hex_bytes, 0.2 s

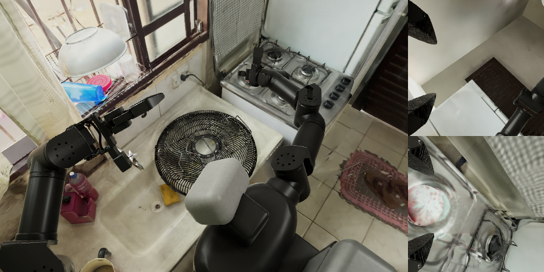R 255 1018 1131, 8 63 77, 99 1 -11, 92. L -108 538 516, 87 -24 44, -17 68 71, 80. Camera 1265, 0 82 58, 100 0 0

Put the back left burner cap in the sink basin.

75E80B8827FB7F57F5002800800800800800800232
